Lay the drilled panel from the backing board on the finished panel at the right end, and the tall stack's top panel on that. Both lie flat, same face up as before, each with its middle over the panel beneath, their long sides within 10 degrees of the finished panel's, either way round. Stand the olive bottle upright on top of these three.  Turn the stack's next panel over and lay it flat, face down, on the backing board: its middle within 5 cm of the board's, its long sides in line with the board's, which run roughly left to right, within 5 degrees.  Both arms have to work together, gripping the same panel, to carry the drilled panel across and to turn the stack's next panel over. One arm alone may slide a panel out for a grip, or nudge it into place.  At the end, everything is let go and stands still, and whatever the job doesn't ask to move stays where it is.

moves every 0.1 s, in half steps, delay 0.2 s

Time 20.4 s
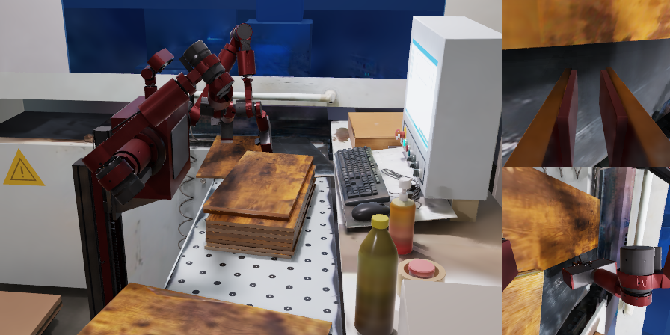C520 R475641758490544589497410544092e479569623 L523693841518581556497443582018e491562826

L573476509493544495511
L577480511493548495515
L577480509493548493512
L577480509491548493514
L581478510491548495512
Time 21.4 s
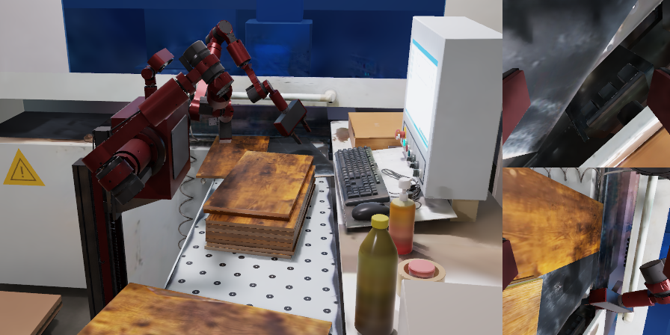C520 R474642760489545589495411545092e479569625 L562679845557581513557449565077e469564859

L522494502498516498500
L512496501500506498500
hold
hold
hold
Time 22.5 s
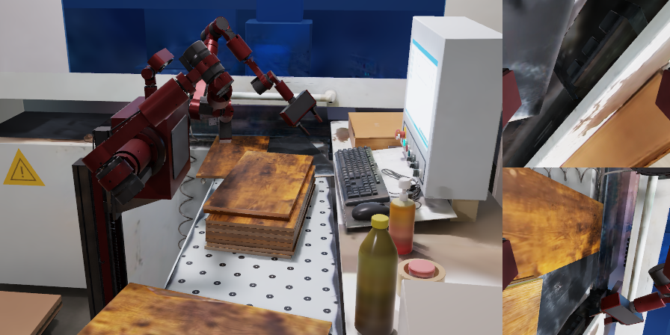C520 R474642760489545589495411545092e479569625 L571665842565576494566448554085e463559856

L447346455490520483500e377452474
L420350460491520487500e361460471
L394364468493520493500e350472470
L371384480496516496500e344486469
L357404492496510500500e338502468
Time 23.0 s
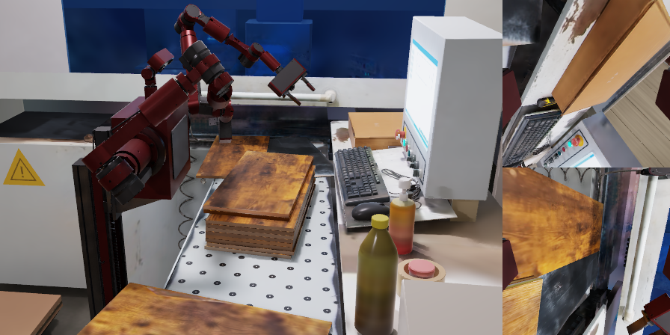C520 R474642760489545589495411545092e479569625 L557627830571565475568444547085e432547849

L348430503497506506500e344516469
L348450511497504508500e355530472
L355474516497500510500e371538472
L367486519497496510500e387542475
L391498517499494510500e411540478
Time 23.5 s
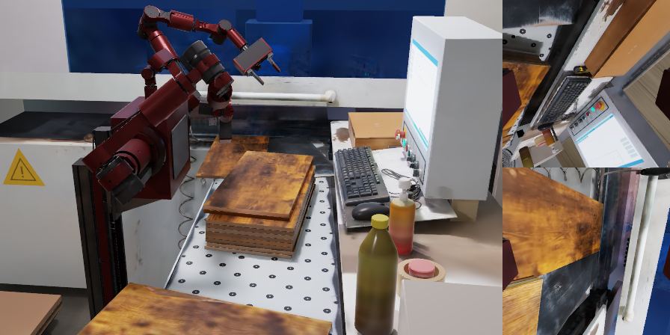C520 R474642760489545589494411545092e479569625 L518608830565568467575450544085e394549841

L421500512499496506500e434534486
L455500508498498504500e463520492
L482500504e488508497
hold
hold
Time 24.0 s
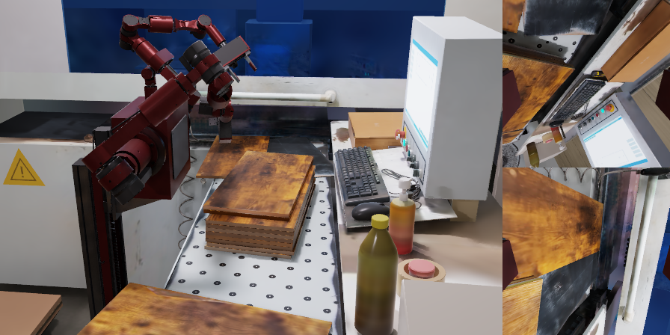C520 R474642760489545589494411545092e479570626 L497607833562572467576456547085e375557837

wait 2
R497514506496498498500e505508510
R492550523490492497500e523538532
R482594544485482495500e546580558
R466628560482476496500e552616581
R448642565478474498500e543636592
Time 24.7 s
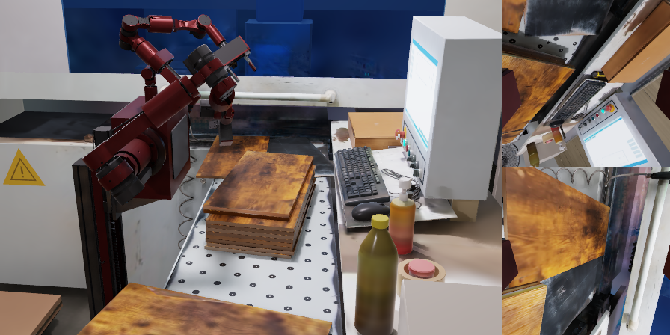C520 R473649763486550585490413549092e482576631 L497607833561572467576456547085e375557837

R432644565478472496500e526646600
R423632560480474496500e507642596
R425608552483476496500e490624583
R433578539488480497500e482594566
R456544520492490499500e486556540
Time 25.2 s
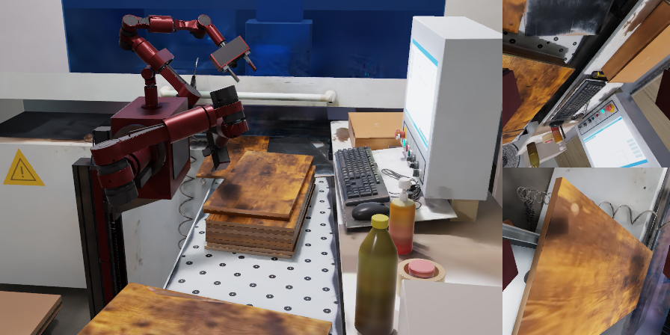C520 R459685779470566569472425560092e490609653 L497607833561572467576456547085e375557837

R483514508e493520513
R496502502
hold
hold
hold
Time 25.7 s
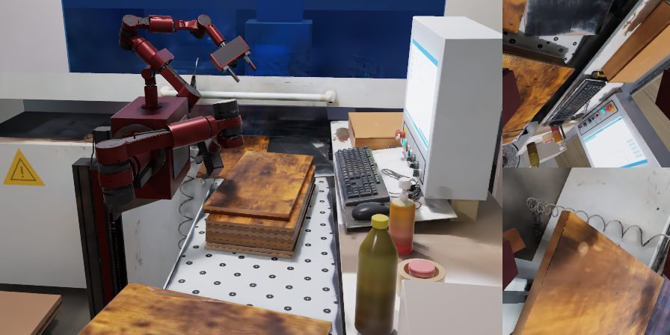C520 R451693783466570563466428561092e487621662 L497607833561572467576456547085e375557837

R497506506
R493512513
R486524523
R483534534
R479536534
R479534530
R487522529
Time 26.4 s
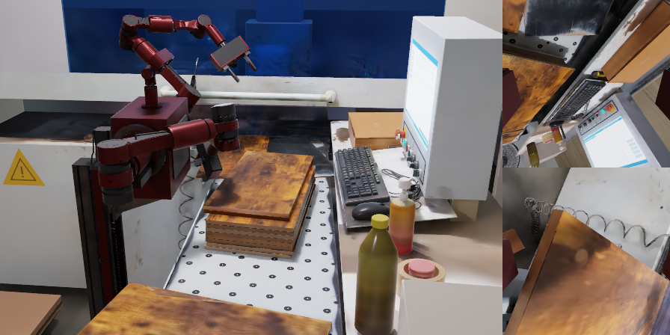C520 R449698789466570563467428562092e484626667 L497607833561572467576456547085e375557837

R495512527e482532522
R498502518504500504500e497530506
R499492510509500505500
R502476504519502510500
R504462502530504515500
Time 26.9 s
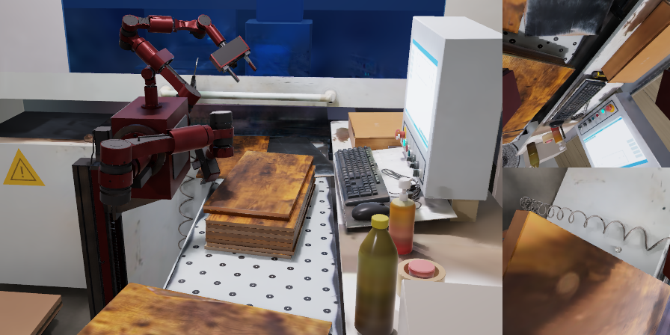C520 R446703795465569564467427560092e481634671 L497607833561572467576456547085e375557837

R510458501536506519500
R512454501538506518500
R518448500532510515486
R528446501525514512486
R530440503521514508474
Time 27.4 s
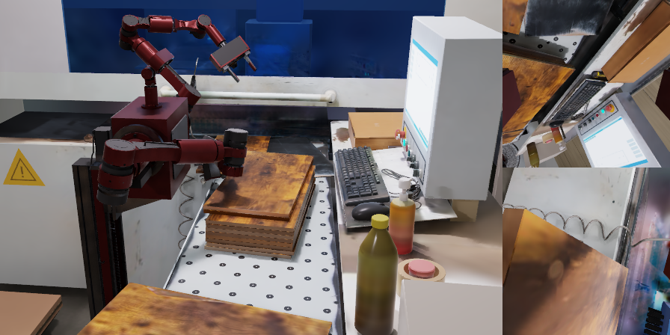C520 R448692796461542582482409538089e489644660 L497607833561572467576456547085e375557837

R534438501517514508477
R534436503511514513474e513462485
R532436503508512515479
R532436501504512520477
R530436501501512526480
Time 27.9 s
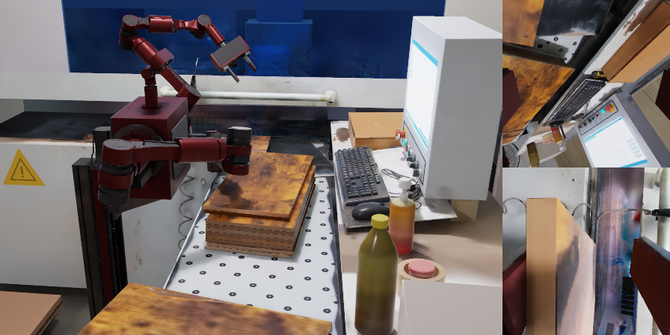C520 R456676797468524592497403525048e493639654 L497607833561572467576456547085e375557837

R528440501500510524479
R528442501498508522483
R520456502500506516489
R512474501501504510491
R506488499501502506485
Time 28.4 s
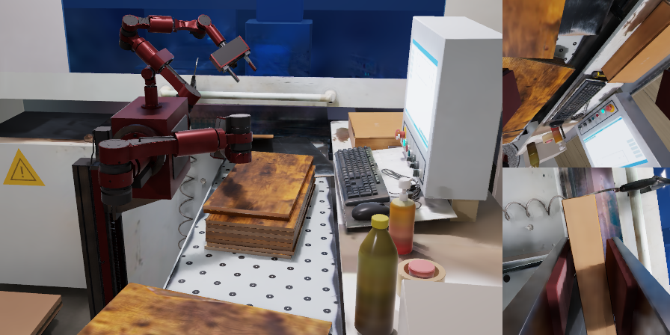C520 R463661797473518594519405524018e494630651 L497607833561572467576456547085e375557837

R502494500500500502488
R500498500498500502489
R500498502500500502489
R500498502500500502489
Re498490502
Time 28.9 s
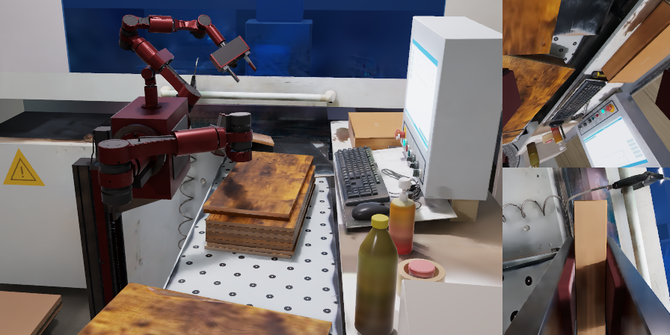C520 R464658797473517595521405524012e495628651 L497607833561572467576456547085e375557837

Re498488502
hold
hold
hold
hold
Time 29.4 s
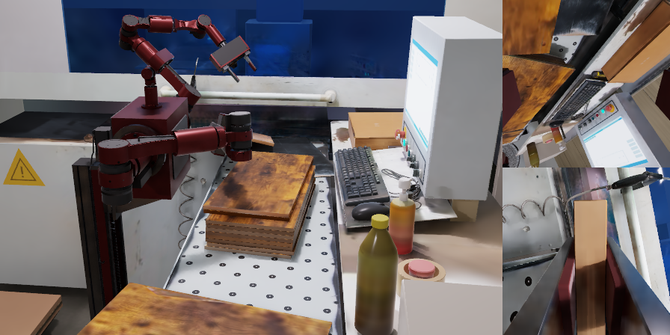C520 R464658797473517595522405523012e495628651 L497607833561572467576456547085e375557837

hold
hold
hold
R502492500498500502490
R504482500
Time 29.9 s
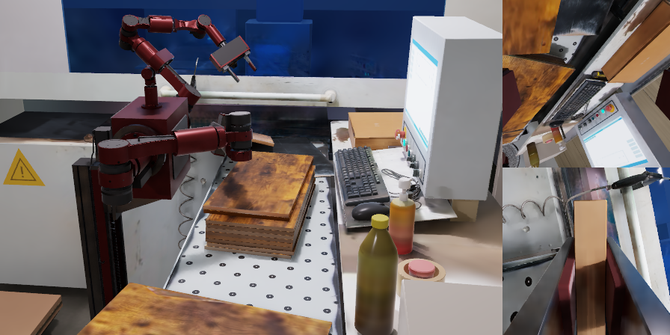C520 R464658797473517595522405523012e495627651 L497607833561572467576456547085e375557837

R510462495495502507490
R515446492491500509490e499452490
R527428487489500513490
R534416481488500517490
R545408471488500519490
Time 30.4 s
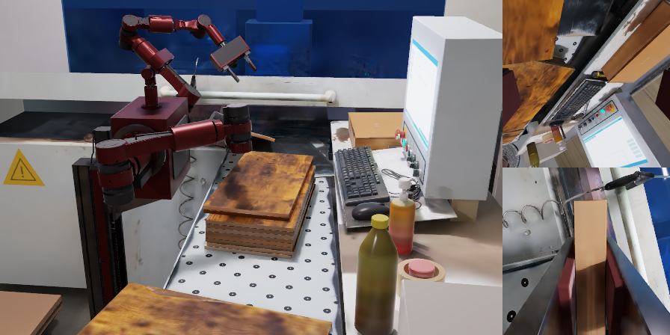C520 R466648796472521594528408528013e494620649 L497607833561572467576456547085e375557837

R553414463488498519490
R560418456488500521490
R562422454490500521490
R565426449490500521490e509488471
R567432445490500521490
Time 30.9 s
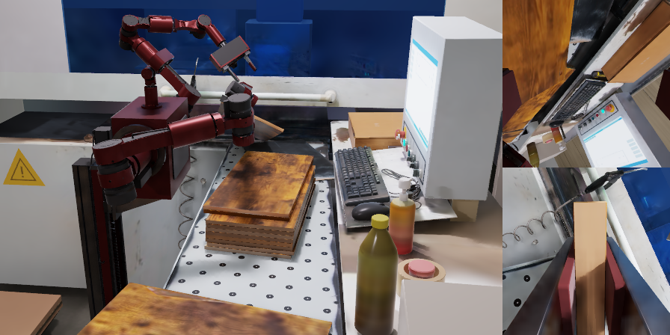C520 R479626787467526591543419539012e496611641 L497607833561572467576456547085e375557837

R567442443492500521490
R569444441492502521490
R570450437492502519490
R574452433494504519490
R572460433496504520490
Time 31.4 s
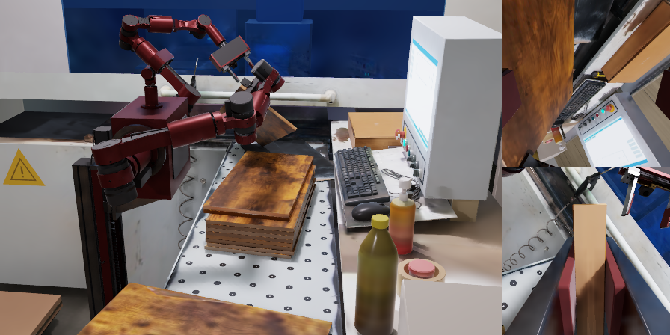C520 R497610772462527589559434546012e498608634 L497607833561572467576456547085e375557837

R576462430496504518490
R573468429498506516490
R568476431498506516490
R559484442499504514490
R547488451501504510490
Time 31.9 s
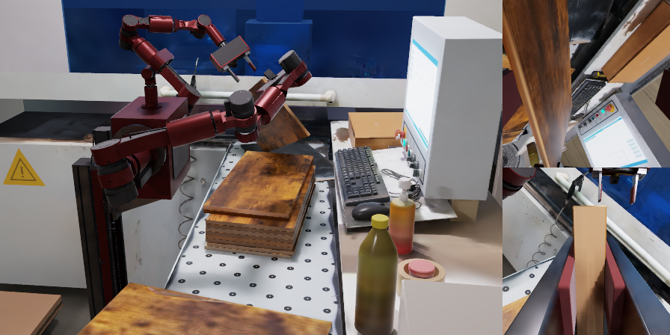C520 R516601753461525589574451546012e499604628 L497607833561572467576456547085e375557837

R529494467502504504490
R518496480502502502490
R509496491
R502496498
hold
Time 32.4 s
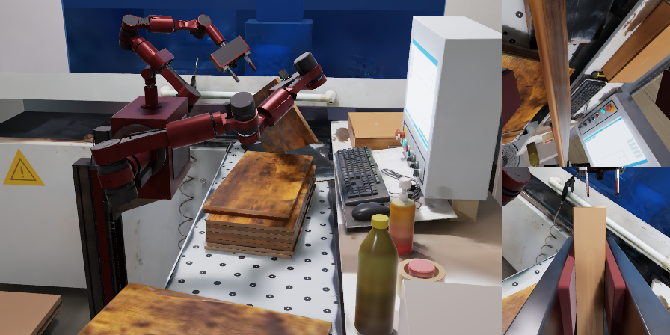C520 R526599744463522590580458543012e500604624 L497607833561572467576456547085e375557837

hold
L500508500
L500516498
L496532496502502502495
L496546496502502504495
L493564495502502504492
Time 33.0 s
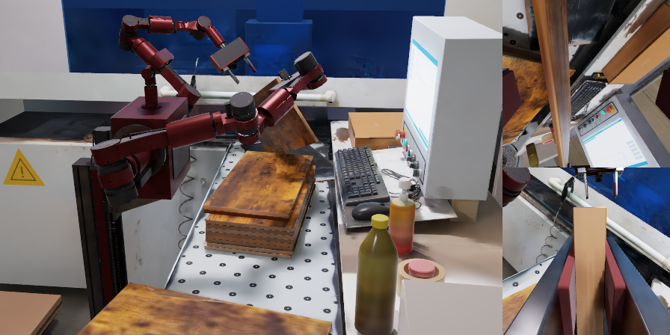C520 R526599743463522590580458543012e500604624 L496610833561572468576456548084e375558838

L493576493503504506493e499518534
L499570490503504506489e508516541
L507564487502504502490
L519556486500500502485
L527550483500500502487
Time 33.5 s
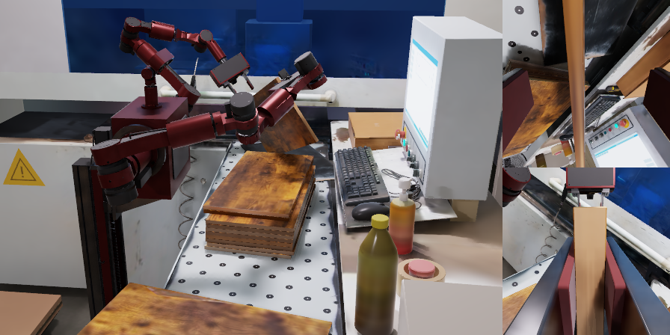C520 R526599743463522590579457543013e500604624 L495628831557576468580458544068e376560844

L528544481500502500485e536502543
L528538483500500500488e537508545
L519526488500500500493
L511518491500502500495
L506508495500500500472
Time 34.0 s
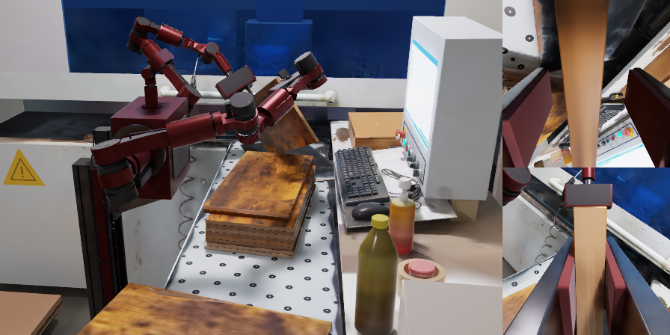C520 R526599743463522590579457543013e500604624 L502639827557576468580458544044e384560853

L502502500500500500473
L500500500500500500492
hold
hold
hold
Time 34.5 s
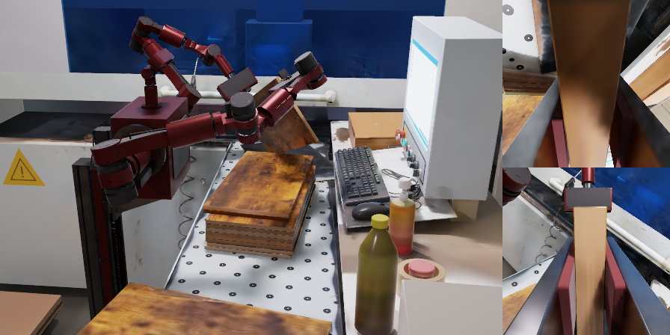C520 R526599743463522590579457543013e500604624 L503641826557576468580458544016e386560854

L500500500500500500485
L500500500500500500485
L500500500500500500489
L500500500500500500489
L500500500500500500489
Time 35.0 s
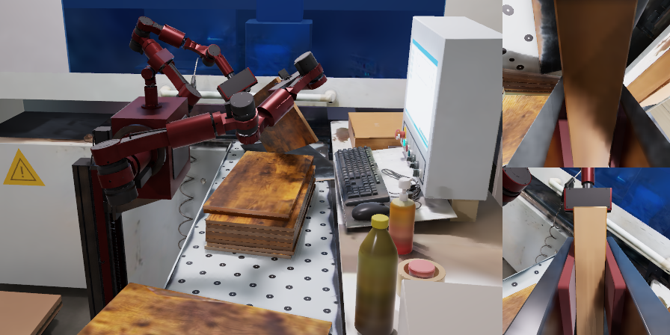C520 R526599743463522590579457543013e500605623 L503641826557576468580458544012e386560854

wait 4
R497498492502500500490 L504492498502502500490
R497494486504502500490 L505484493
R497486470508506497490 L513468485506504497490
R492478457510508497490 L520454476510508495490
R492472436512512497490 L527436463514512495490e516482480
R486468423516514494490 L530424455516514494490e522476474
R487476403517516492490 L534430438517514492490
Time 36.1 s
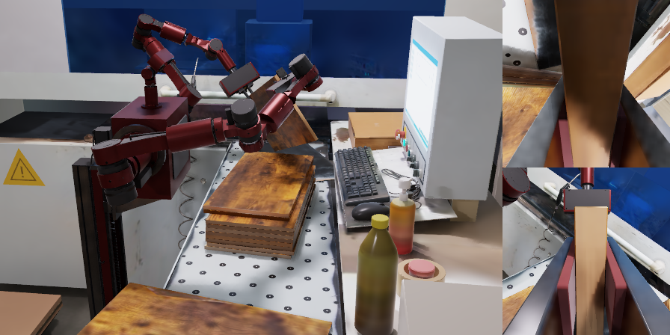C520 R524594736467516593580453536013e501607608 L506633822557576470581455538012e388557851

R479488391515516490490 L536438420517516490490
R477508384513516491490 L531466411515516490490
R477522384511516489490 L529488403511514489490
R477528386509514489490 L529496403509512489490
R477530390509514489490 L527498403509512491490
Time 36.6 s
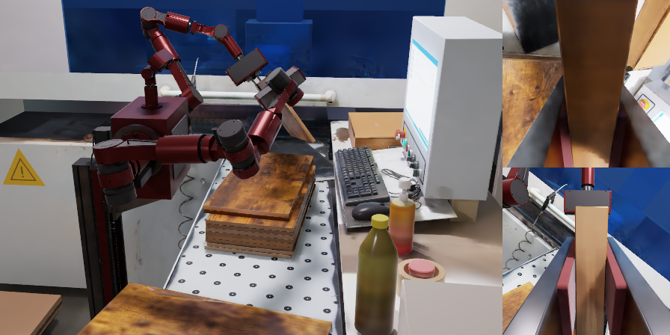C520 R518591710481505598579442518013e496612571 L515618802559576472581444519012e396549841

R477530390509514491490 L524498399511514491490
R475532388507514491490 L524500397509514489490
R473534388507516489490 L520502396507512489490
R467534391507514489490 L516504392507512489490
R465536389505514491490 L513508390507514489490
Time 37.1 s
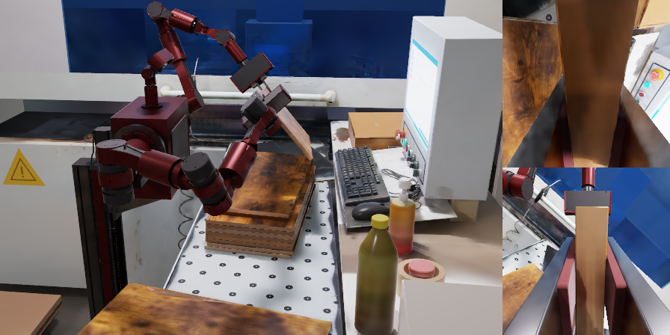C520 R510599681494497600574433503013e479623540 L521617774563572471576435504012e407542829

R463536391505514491490 L511510386507514489490
R461534391505514493490 L505510387505514491490
R457534392503514494490 L501512385505514491490
R455534394501516494490 L499516386503514492490
R452534396501516494490 L497518386501514492490
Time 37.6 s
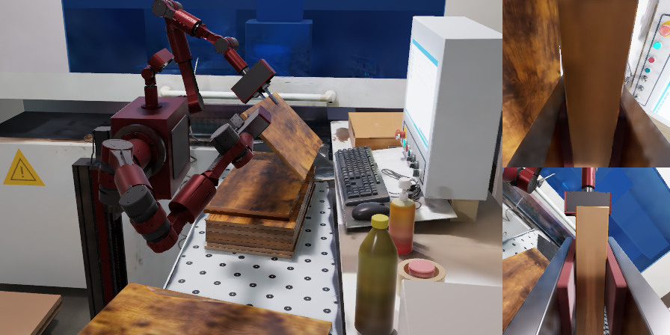C520 R499607652505492600567426490013e448632518 L524619744566568467569428491012e416537811

R452536396501514494490 L495518386501512492490
R452534398502514496490 L495516386503512492490
R448532401502516496490 L493516386501514492490
R445532405500516496490 L491520388501516492490
R435528414500518496490 L487520389501518492490
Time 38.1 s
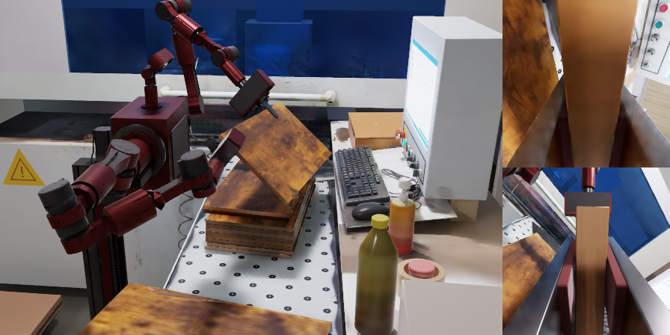C520 R485615625517489598559421481013e407626510 L522623713566563460561423481012e424537791

R428526417500520496490 L487518389499520492490
R420524425500522496490 L486520393499522494490
R415522430500522496490 L481520391499522494490
R412522440498524496490 L480518395497524494490
R413520450498524496490 L478520402497524494490
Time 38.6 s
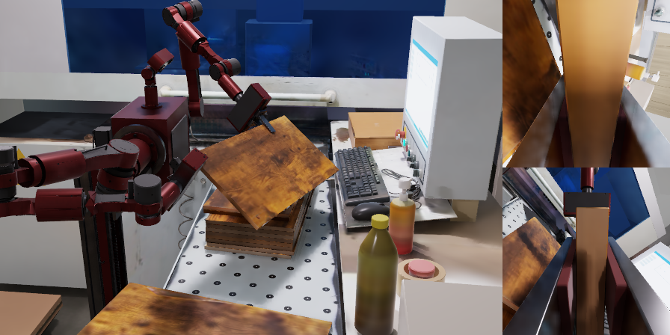C520 R466622603533487593550418471013e366613522 L518628684562559448553420472012e433540775

R422516459498524496490 L482516413498522496490
R429512469498520496490 L480516424498522496490
R422514467496524496490 L480514414496524496490
R416516468496526496490 L477516404496526496490
R412520466495528494490 L474518394495528494490
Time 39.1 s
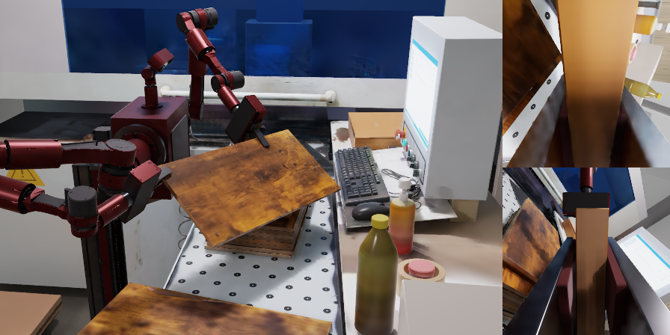C520 R445627592552488585540416464013e336609549 L513632659552555434542417464012e447546766

R412522466495528494490 L473520392495528494490
R415526468498528496490 L469526390498528496490
R417530470498528496490 L465528391498526496490
R419536472498526496490 L459534393498526496490
R421542474500526496490 L458540396500526498490
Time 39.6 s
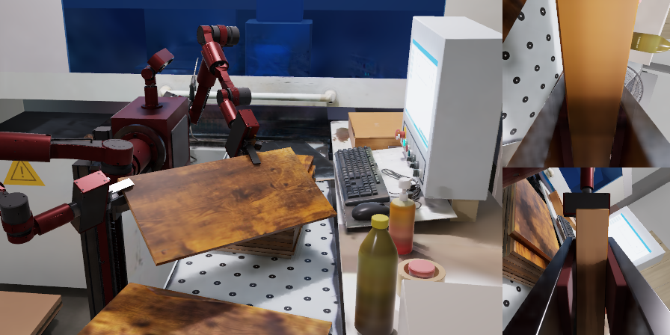C520 R422633583571488569526413459013e318614583 L505637630535550421529414458012e466558754

R423550473502526498490 L454542396500526498490
R425552475502522498490 L450548402500524498490
R427554475502522498490 L448552405502522498490
R429556477502522498490 L449550407502522496490
R446560487500518498490 L459562430500518500490
